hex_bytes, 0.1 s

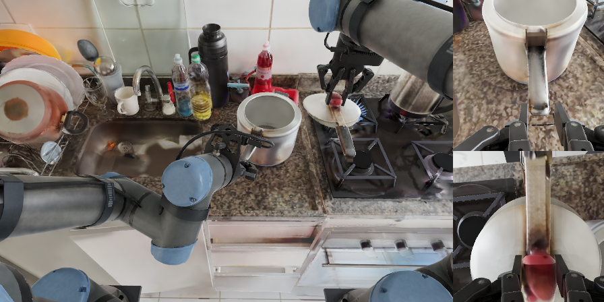R 284 499 588, -6 98 -19, -99 -4 10, 34. L 28 589 451, 32 68 66, 90 0 -44, 28. Camera 761, -1 77 64, 100 1 0

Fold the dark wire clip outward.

7F184F7F8802821847FFF7E5803806804834804AD2
